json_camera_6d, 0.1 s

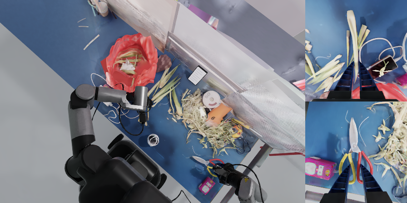R 398 416 1143, -31 -3 95, 46 -88 12, 31. L -65 27 1182, -2 14 99, -99 12 -4, 13. Camera 1230, 1 -14 -99
{"right": {"position": [0.398, 0.416, 1.143], "rotation": [-0.834, -0.473, -0.284, 0.457, -0.881, 0.124], "gripper": 0.031}, "left": {"position": [-0.065, 0.027, 1.182], "rotation": [0.126, 0.982, -0.140, -0.992, 0.122, -0.036], "gripper": 0.013}}

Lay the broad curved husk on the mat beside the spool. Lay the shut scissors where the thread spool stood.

{"right": {"position": [0.405, 0.420, 1.143], "rotation": [-0.833, -0.474, -0.285, 0.457, -0.880, 0.127], "gripper": 0.021}, "left": {"position": [-0.065, 0.027, 1.182], "rotation": [0.126, 0.982, -0.140, -0.992, 0.122, -0.036], "gripper": 0.005}}
